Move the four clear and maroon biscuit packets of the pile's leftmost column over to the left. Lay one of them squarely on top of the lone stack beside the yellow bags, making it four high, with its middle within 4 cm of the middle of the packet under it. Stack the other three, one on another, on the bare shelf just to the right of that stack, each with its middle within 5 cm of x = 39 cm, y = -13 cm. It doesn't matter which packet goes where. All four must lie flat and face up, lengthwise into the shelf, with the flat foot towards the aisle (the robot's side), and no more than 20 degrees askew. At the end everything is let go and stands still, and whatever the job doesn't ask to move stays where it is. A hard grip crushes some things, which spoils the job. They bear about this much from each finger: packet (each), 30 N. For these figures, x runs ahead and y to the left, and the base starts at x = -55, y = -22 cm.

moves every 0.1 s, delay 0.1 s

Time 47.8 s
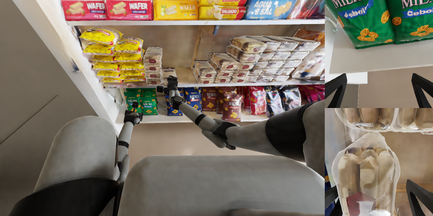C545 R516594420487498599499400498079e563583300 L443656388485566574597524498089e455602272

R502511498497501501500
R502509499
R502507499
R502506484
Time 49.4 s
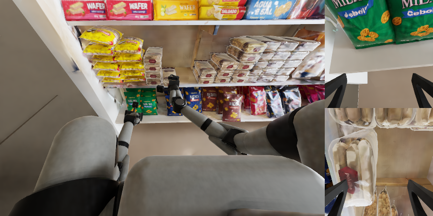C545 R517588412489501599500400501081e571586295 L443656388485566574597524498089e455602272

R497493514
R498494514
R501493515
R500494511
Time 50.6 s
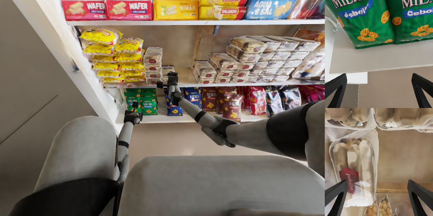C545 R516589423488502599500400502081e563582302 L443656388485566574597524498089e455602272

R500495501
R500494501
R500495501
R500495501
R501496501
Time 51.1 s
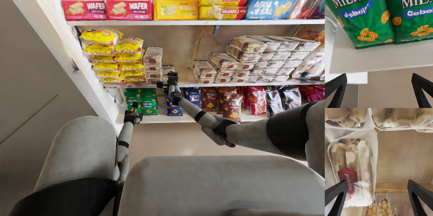C545 R516588423488501599500400501081e563582302 L443656388485566574597524498089e455602272

R501497501
R500498500
hold
hold
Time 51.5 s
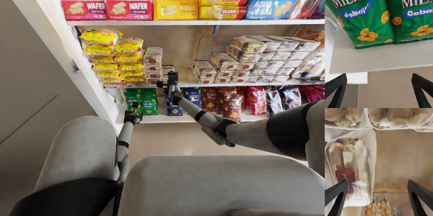C545 R516587423488500599500400500081e564582302 L443656388485566574597524498089e455602272

hold
R502499486500500500508
R504498472500500500508
R517500474495500499506
R533510483489501498500
R541506490489502497500
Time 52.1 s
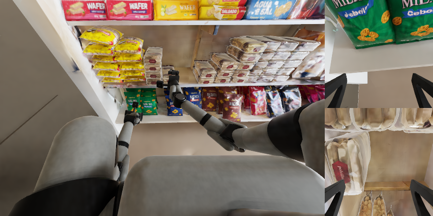C545 R518583415487501599501400501089e572584298 L443656388485566574597524498089e455602272

R539500494490501498500
R539500497489500498500
R539499499489500498500
R537498499489500498500
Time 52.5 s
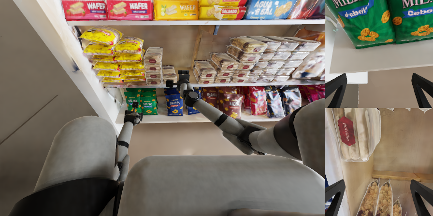C545 R534584413488516598499401516089e585581294 L443656388485566574597524498089e455602272

R536497499489499498500
R534496499489499497500
R536497499489500497500
R536496498489500498500
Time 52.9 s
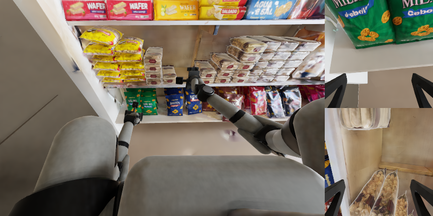C545 R548582414488530595497405530089e596575292 L443656388485566574597524498089e455602272

R535496498489500498500
R536496498489500498500
R535496498489499498500
R535496499490499498500
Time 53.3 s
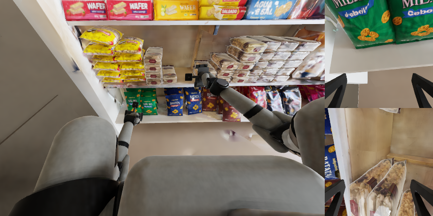C545 R561581413488543589496410543089e603568289 L443656388485566574597524498089e455602272

R536496499489500497500
R538499498488500498500
R537497498489500498500
R531501511492501498500
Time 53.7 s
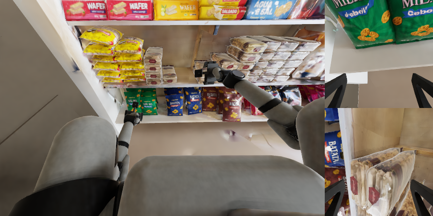C545 R575579413487555582494417555089e608561289 L443656388485566574597524498089e455602272

R522506520494500498500
R515508522496500500500
R510503519
R507500513
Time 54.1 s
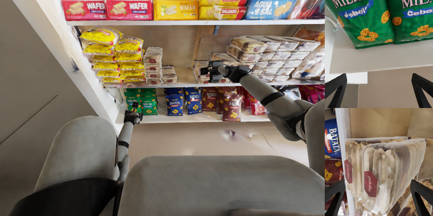C545 R584581420488561578493421561089e606558292 L443656388485566574597524498089e455602272

R503505506
R500510501
R501512500
R501512500
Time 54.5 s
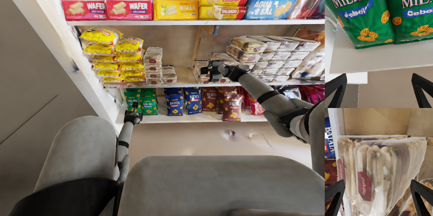C545 R585582423488560579493420560089e603558295 L443656388485566574597524498089e455602272

R501513499
R501514499
R501514499
R501514498
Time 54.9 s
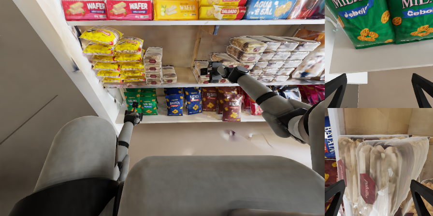C545 R585584423488560579494420560089e603559295 L443656388485566574597524498089e455602272

R500511498
R500509498
R500508498
R500508498
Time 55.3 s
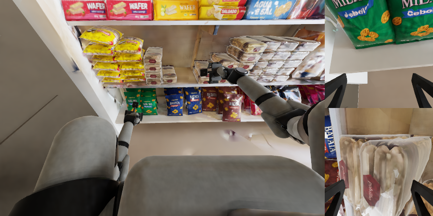C545 R585585423488560579494420559089e603560295 L443656388485566574597524498089e455602272

R500508498
R500508498
R500508498
R500507498
R500507498
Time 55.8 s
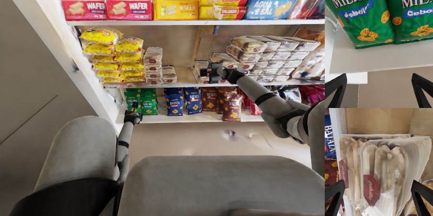C545 R585585424489559580493420559089e603560295 L443656388485566574597524498089e455602272

R499506498
R500505498
R499504497
R499503496
R498503492
R498503488
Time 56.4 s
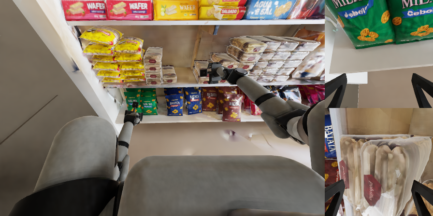C545 R585585423489559580493419559090e603560294 L443656388485566574597524498089e455602272

R499504486
R501503487
R502503487
R502503486
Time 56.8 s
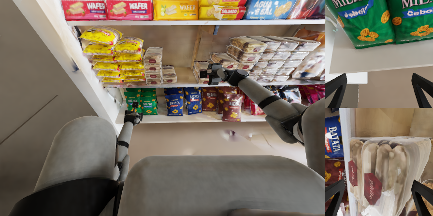C545 R584585419488559580492419559090e606560291 L443656388485566574597524498089e455602272

R501503486
R502503487
R502503487
R503503487
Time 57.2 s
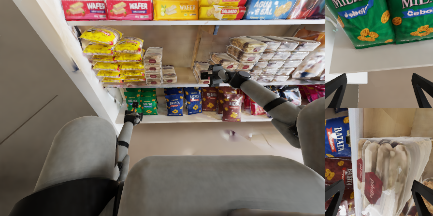C545 R584585415488559580491419559090e609560288 L443656388485566574597524498089e455602272

R503503487
R503503487
R503501492505501501500
R502499498513501502500
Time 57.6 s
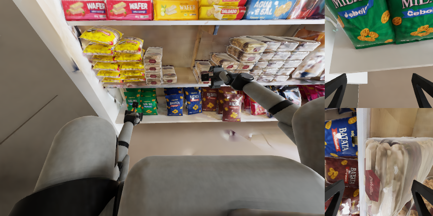C545 R584586410488559580491419558090e612560284 L443656388485566574597524498089e455602272

R502497503517501503495
R502495505518501503495
R502493506519501503500
R501492506519501502500
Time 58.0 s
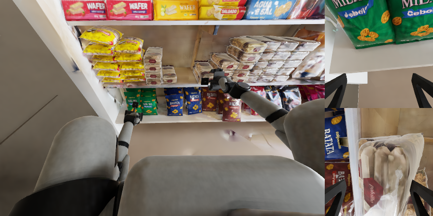C545 R584586411487539591495408539086e611566281 L443656388485566574597524498089e455602272

R501491507518500502495
R500489508517500502495
R501489507513501502490
R501489507513501502490
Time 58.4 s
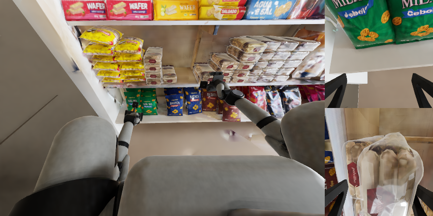C545 R583586413486517598498401517080e607573281 L443656388485566574597524498089e455602272

R502487508515500502490
R502489507513500502500
R502491505506501501500
R503491503
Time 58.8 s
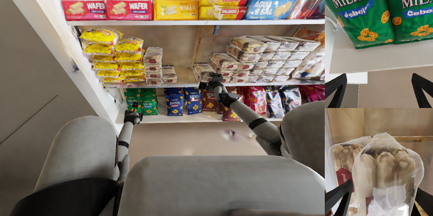C545 R583585415486501599500400501069e603577283 L443656388485566574597524498089e455602272

R504490502
R504490502
R504490502
R503490502
R503491502
R503492502
R502494501
